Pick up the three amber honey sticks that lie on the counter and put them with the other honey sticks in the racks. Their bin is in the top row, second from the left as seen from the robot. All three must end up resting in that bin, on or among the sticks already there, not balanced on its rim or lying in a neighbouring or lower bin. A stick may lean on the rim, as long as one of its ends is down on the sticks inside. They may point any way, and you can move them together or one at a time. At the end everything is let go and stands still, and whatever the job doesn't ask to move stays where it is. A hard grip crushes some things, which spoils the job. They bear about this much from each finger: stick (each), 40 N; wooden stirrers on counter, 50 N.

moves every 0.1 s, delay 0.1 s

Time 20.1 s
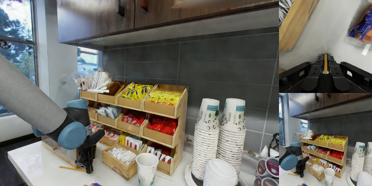C509 R449609384517598497482500402006

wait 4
R500495499
R500490498
R502475495
R504464493
R506449493502496495494
R506442496503492491494
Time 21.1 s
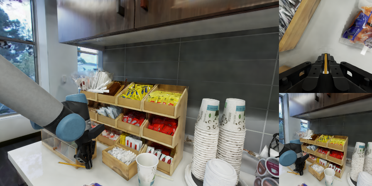C509 R449599382518598497483500401006

R505434500505485483494
R503432504505481479494
R501432508506478475494
R500432511506478476494
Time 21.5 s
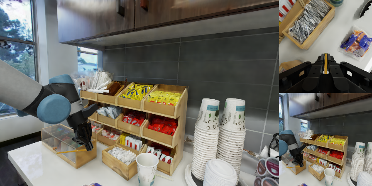C509 R451575383540591509506507400006

R498433515506477475494
R497433517506477475494
R496436521506477475494
R496437523507478476494
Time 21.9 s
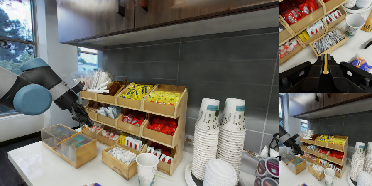C509 R450552389561574530536508407006

R495439527506478476494
R494439528506478475494
R493440529506478475494
R493440529507478475494
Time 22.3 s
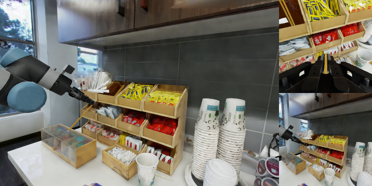C509 R448528401568547556565498424006

R494440530506478476494
R494440530506478476494
R495447526505481479494
R496454522505483481494
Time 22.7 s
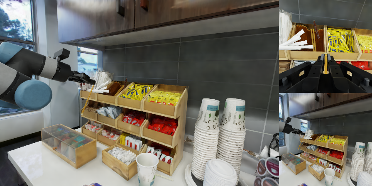C509 R445509410562526574579484441006

R499468515503489487494
R500477510502493491494
R501489504501498496494
R502494501
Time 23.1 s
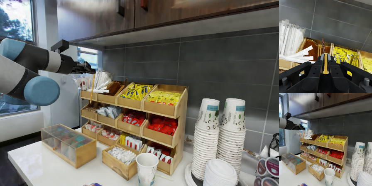C509 R444501415555516582582475449006

R502498500
R502498500
R502498500
R502498499
R501498500
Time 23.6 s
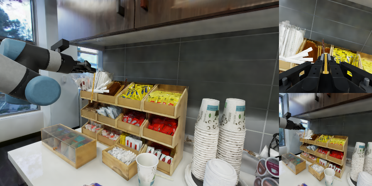C509 R445501415556516581582475449006

hold
hold
hold
hold
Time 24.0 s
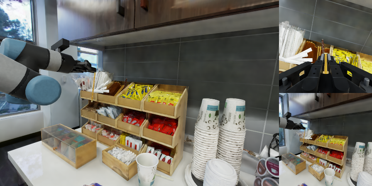C509 R445500415556516581582475449006

R501498504
R503496509502500499494
R508490523504500498494
R512486533506500496494
R516482543507499496494
R518483546507499495494
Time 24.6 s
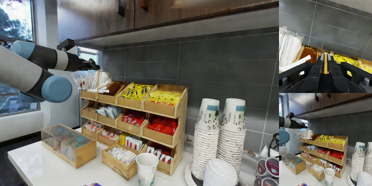C509 R449495425556508582581475447006

R519487546505500497494
R520492544503500498494
R520498539
R520501537
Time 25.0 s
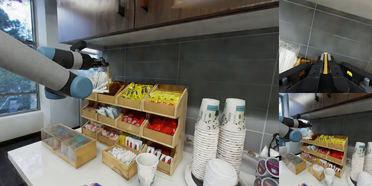C509 R457492441556502583580475446006

R517510530496500503494
R514516526493500505494
R510521520491500506494
R508521517491500506494
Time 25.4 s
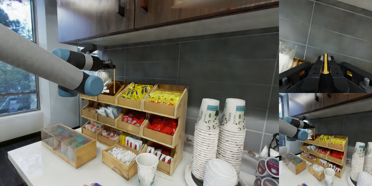C509 R463496450556510582581475448006

R507520513491500507494
R506517512491500507494
R505514511492500506494
R505511510492500505494
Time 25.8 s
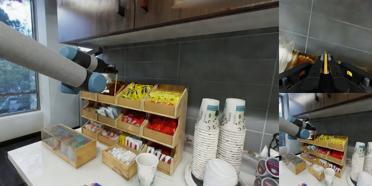C509 R466503455555525580583476451006

R505510510492500505494
R505510510492500505494
R505510510493500505494
R505510509493500505494
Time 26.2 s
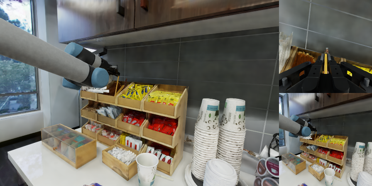C509 R467506458553535577585476453006

R505510509493500505494
R505510509493500505494
R505509508494500505494
R504508507494500504494
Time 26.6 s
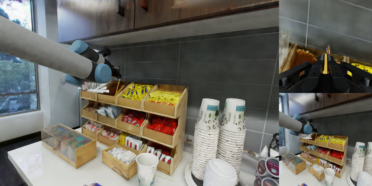C509 R469509461550545574586477455006

R503506504496500503494
R501503502
hold
hold
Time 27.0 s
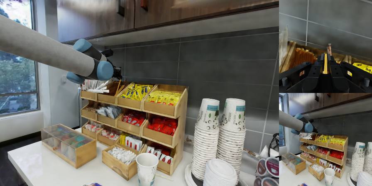C509 R470510462549548572587478456006

hold
R500501501500500500515
R500501501500500500515
R500501501500500500515
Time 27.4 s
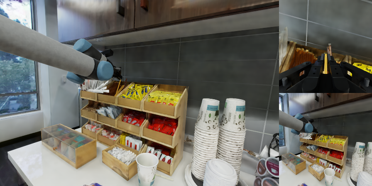C509 R470510462549548572587478456015

R500500500500500500506
hold
hold
hold
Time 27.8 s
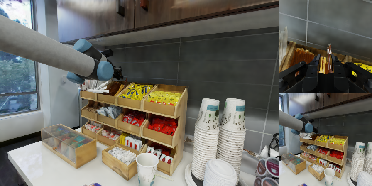C509 R470510462550548572587478455021

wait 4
R497500496
R494499491
R486497479501500499500
R480494470502500498500
R474493461503500498500
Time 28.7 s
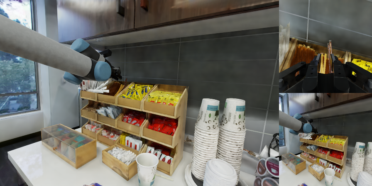C509 R465510454550547573586477455021

R472492459503500498500
R472492460503500499500
R474492462502500498500
R481493472
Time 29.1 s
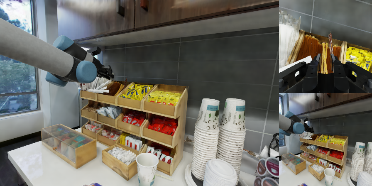C509 R456509441551544574586477455021

R486495481
R493496492
R496497496
R498497499
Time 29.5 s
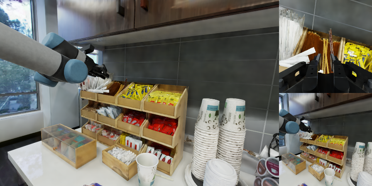C509 R454508438551544574586477455021

R499497499
R499498499
hold
hold
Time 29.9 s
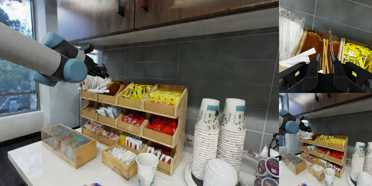C509 R453508437551544574586476455021

hold
hold
hold
hold
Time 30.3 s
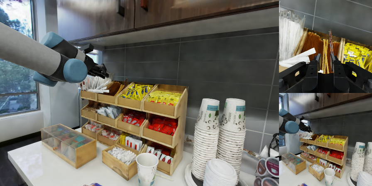C509 R453508437551544574586476455021

hold
hold
hold
hold
